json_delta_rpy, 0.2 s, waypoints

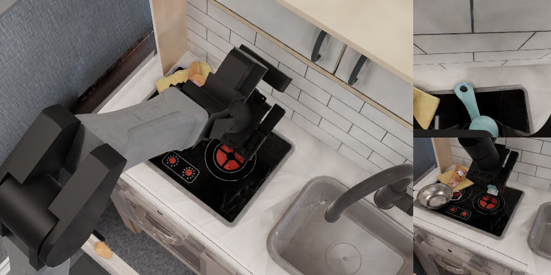R 435 -29 24, 54 -9 -83, -8 -99 6, 61. Camera 104 -218 854, 32 26 -91, 62 -78 0

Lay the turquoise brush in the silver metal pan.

{"arm": {"position": {"x": 2.1, "y": -0.6, "z": 0.4}, "rotation": {"roll": 0.0, "pitch": -0.7, "yaw": -0.6}, "grip": 0.82}}
